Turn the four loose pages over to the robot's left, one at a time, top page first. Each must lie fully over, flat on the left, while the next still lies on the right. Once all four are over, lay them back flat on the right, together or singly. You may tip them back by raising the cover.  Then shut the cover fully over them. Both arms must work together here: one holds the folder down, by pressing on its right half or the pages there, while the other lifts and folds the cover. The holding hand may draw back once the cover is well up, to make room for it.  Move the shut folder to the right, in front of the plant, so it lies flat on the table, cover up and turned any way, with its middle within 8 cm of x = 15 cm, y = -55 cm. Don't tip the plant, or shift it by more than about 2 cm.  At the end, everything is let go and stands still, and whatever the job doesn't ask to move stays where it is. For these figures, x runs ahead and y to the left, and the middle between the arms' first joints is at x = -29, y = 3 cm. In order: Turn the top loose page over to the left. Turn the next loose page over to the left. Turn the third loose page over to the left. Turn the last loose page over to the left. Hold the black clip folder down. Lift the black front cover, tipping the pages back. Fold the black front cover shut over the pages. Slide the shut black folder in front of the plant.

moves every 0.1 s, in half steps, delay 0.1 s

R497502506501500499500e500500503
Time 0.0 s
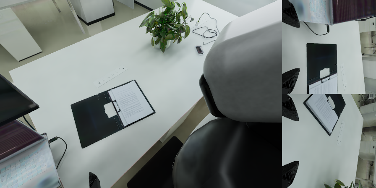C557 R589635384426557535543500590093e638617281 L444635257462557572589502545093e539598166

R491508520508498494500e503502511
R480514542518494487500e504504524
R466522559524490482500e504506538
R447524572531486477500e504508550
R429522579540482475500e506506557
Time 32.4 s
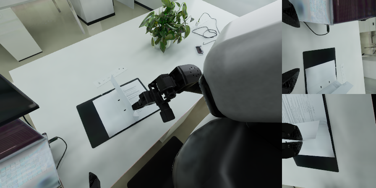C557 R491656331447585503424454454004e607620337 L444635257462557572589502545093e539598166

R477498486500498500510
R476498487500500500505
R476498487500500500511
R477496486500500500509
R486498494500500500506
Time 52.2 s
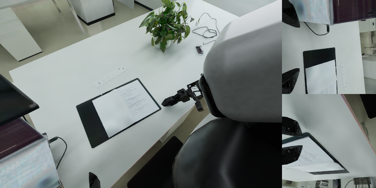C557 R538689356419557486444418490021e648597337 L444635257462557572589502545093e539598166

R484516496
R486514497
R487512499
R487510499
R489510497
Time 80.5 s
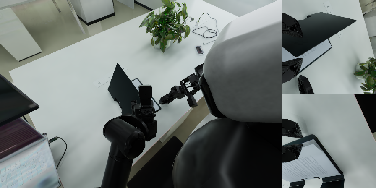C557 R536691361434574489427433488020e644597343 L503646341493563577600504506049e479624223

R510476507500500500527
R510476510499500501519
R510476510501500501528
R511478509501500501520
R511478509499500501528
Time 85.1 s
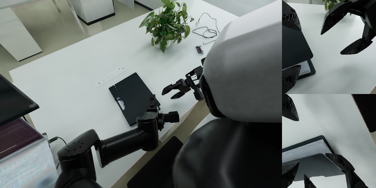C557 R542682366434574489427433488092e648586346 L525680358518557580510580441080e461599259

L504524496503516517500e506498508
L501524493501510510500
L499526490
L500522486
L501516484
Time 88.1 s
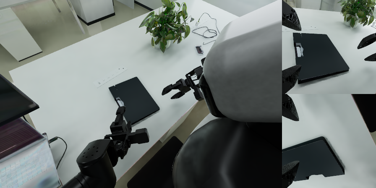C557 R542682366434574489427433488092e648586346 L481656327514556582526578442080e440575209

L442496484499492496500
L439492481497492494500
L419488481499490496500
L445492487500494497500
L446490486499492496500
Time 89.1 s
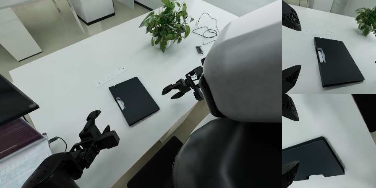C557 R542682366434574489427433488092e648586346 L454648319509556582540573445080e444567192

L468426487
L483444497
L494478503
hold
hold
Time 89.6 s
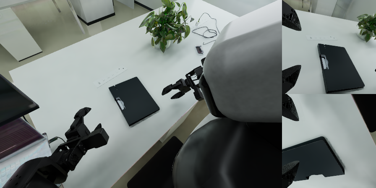C557 R542682366434574489427433488092e648587346 L450639317509557582541573445080e446563186

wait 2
R493496501500502503500e499502499
R472486506494508511500e497510497
R443468511489516523500e492522494
R418452525484526532500e487534490
R401436539480534542500e483542486
R392422556476542549500e476550484
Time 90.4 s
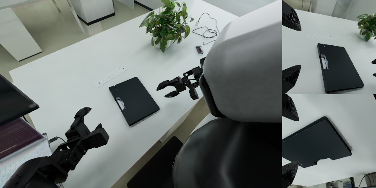C557 R526672371417556495444417508092e645593344 L450639317509557582541573445080e446563186

R394412575472550554500e468556482
R404406593470554558500e460562480
R421412610466560559500e452564477
R440426624463564559500e442566476
R460448624460566556500e434564476
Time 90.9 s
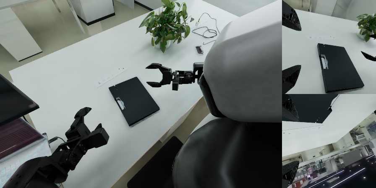C557 R505650394406515529500411545092e637606339 L450639317509557582541573445080e446563186

R480478619456568549500e425560476
R490512600453568544500e418556474
R493544575450566538500e410552474
R489572542448560530500e404544474
R479590507445554521500e402536473
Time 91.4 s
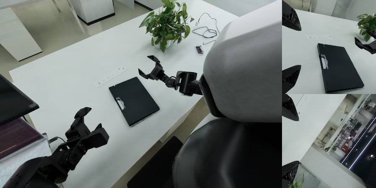C557 R503655422442508581568450553092e615620332 L450639317509557582541573445080e446563186

R465600473446548514500e400528473
R449598438448538507500e401520474
R439590411448528501500e405512476
R432576392452522497500e410506474
R427558381458514494500e414500476
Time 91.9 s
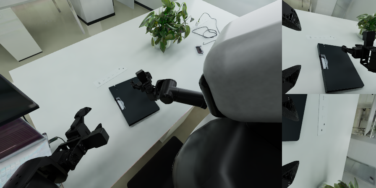C557 R494680405472547584587476543092e592626325 L450639317509557582541573445080e446563186

R425542377462506493500e421496477
R434524385466502491500e432492480
R444512398475498491500e442492481
R452502415480496494500e455492486
R465500436486496494500e466492489
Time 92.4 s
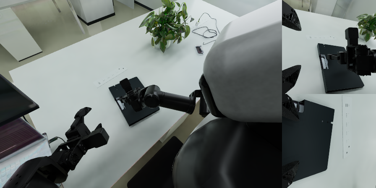C557 R479688377478570568586482547092e577625320 L450639317509557582541573445080e446563186

R479496465492498497500e477494494
R489498486e490496499
R496498499
R496498499
R496498499
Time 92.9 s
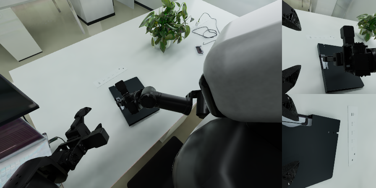C557 R477687373479573565586482549092e573624319 L450639317509557582541573445080e446563186

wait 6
R501510499
R506522497
R508528497
R510530499501498499500e511496528
R516524504e517494537
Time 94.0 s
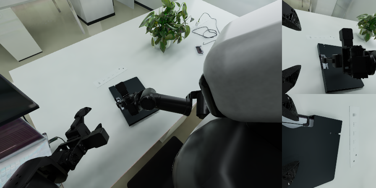C557 R477692372478573564586484548092e574624320 L450639317509557582541573445080e446563186

R521516516
R523508514
R525502514
R530502516499498499500e531496531
R525502514e525492534
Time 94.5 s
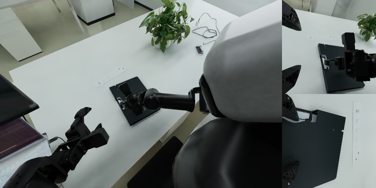C557 R482694375477574564585483550092e579624325 L450639317509557582541573445080e446563186

R525500520
R524498516
R528500517
R524502513
R524502513e525494523
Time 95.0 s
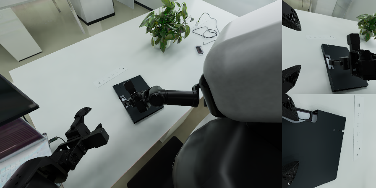C557 R487693378477573564585482550092e585623330 L450639317509557582541573445080e446563186

R527502516500498500500e528492526
R531500520
R523500514
R521502510
R525502514
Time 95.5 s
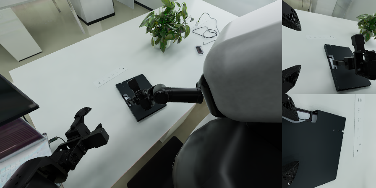C557 R492693381476573564584483551092e590622334 L450639317509557582541573445080e446563186

R532502518
R525502514501498499500
R524502513
R527502513
R531502517
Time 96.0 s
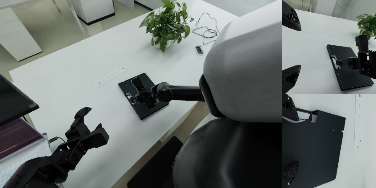C557 R498693384476573564584482552092e595621336 L450639317509557582541573445080e446563186

R524502513
R524502513
R525502514499498499500
R532502518
R527502516
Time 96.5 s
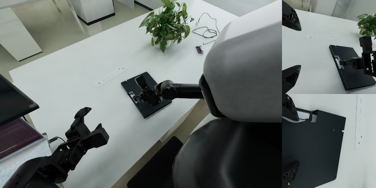C557 R502694387475573564583482553092e600620337 L450639317509557582541573445080e446563186

R524502513
R525502514
R531502520
R523500514
R524500513500498500500
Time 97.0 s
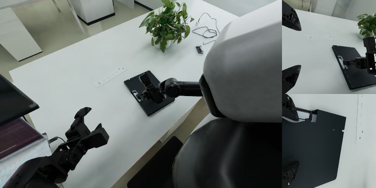C557 R508694391476573564583482553092e605619339 L450639317509557582541573445080e446563186

R525500514
R532500521
R523500514
R524502513
R525502514
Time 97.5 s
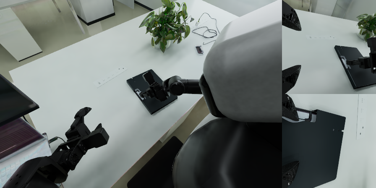C557 R513694394474573563582483554092e610617341 L450639317509557582541573445080e446563186

R532502518
R525500514
R523500514501498499500
R524500516
R531500520
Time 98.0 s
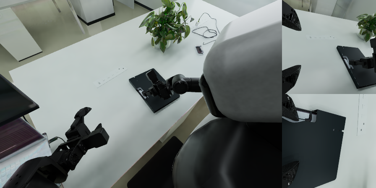C557 R517694397474573563582482555092e614616342 L450639317509557582541573445080e446563186

R525500514
R521500513
R520500511
R523500514
R521500513
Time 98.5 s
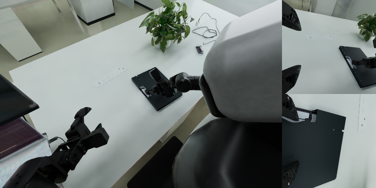C557 R523694400474573563582482555092e618613343 L450639317509557582541573445080e446563186

R520500511500498500500
R516500510
R516500510
R514500509
R514500509
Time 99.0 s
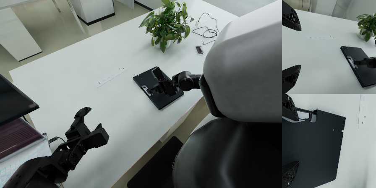C557 R525694402473573563581482556092e620612344 L450639317509557582541573445080e446563186

R514500509
R513502507
R513500507
R513500507
R514500509
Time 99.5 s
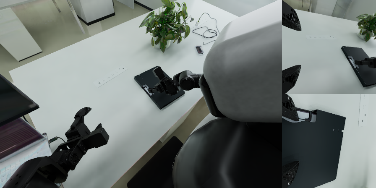C557 R527694403473573563581482556092e621611344 L450639317509557582541573445080e446563186

R513500507
R513500507
R511500506
R511500506
R507496504
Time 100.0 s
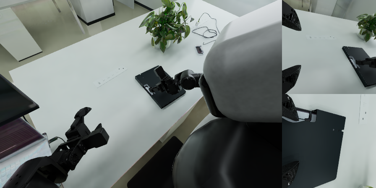C557 R529694404473573563581482556092e623610344 L450639317509557582541573445080e446563186

R506492503
R504494501
R503496503
hold
hold
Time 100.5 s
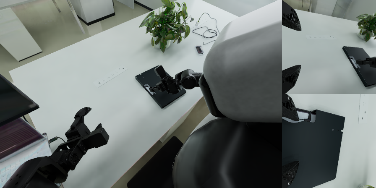C557 R529693405473573563581482555092e623610345 L450639317509557582541573445080e446563186

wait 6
R506504500
R508508500
R517508506
R527506513500498500500
R532504518
R530502518
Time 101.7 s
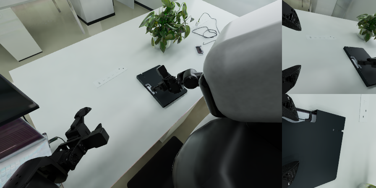C557 R534694407472573562581483556092e626608345 L450639317509557582541573445080e446563186

R525502517
R527502518
R527502518500498497500
R520502514
R520502514
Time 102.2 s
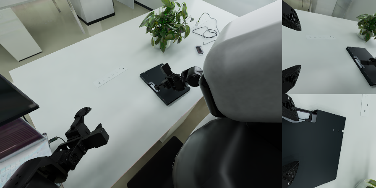C557 R539694410472573562580482557092e630605346 L450639317509557582541573445080e446563186

R524502516
R530502518
R523502514
R520502514
R523502517
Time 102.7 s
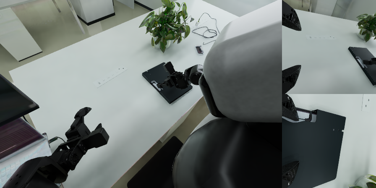C557 R543694413472573562580482558092e632603347 L450639317509557582541573445080e446563186

R530502521500500500500
R523502514
R521502513
R523502514500498500500
R531502520
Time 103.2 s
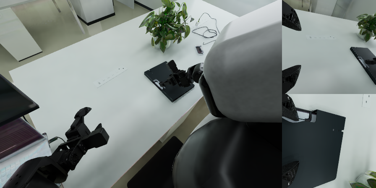C557 R548693417470573561579483559092e635600347 L450639317509557582541573445080e446563186

R524502516
R521502516
R523502517
R530502521
R521502516
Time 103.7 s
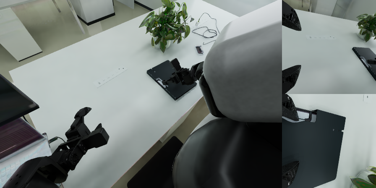C557 R554694421471573562579482559092e637597348 L450639317509557582541573445080e446563186

R520500514
R523500517500498500500
R528502523
R523502517
R521500516
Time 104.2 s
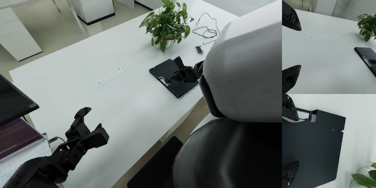C557 R558694424470573561578482560092e639595348 L450639317509557582541573445080e446563186

R521500518
R528502523
R520500517
R521502516
R524502518
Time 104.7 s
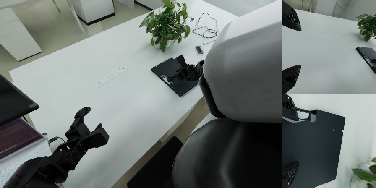C557 R563694428470573561578483560092e640593349 L450639317509557582541573445080e446563186

R531502523
R523500517
R521500516
R523502517500498500500
R528502523
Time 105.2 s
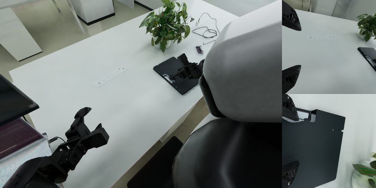C557 R568694432469573561578483560092e641592349 L450639317509557582541573445080e446563186

R523500517
R521500516
R523500520
R528500523
R528500523
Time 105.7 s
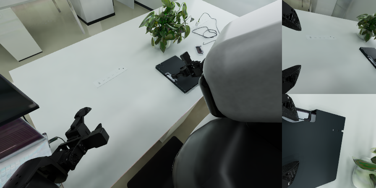C557 R573694436469573560578483560092e641591350 L450639317509557582541573445080e446563186

R524498521
R523498520501498499500
R510488510
R497480500
R489474491
